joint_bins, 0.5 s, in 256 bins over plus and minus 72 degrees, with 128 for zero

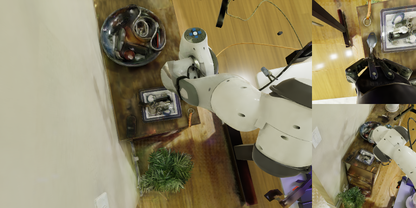R joints -8 54 -35 -112 62 136 13, 390 -361 29, 1 19 -98, 98 -18 -2, 8. Camera 578 -98 1228, -4 -16 -99, -98 20 0

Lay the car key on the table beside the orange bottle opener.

128 129 129 128 129 129 127 76
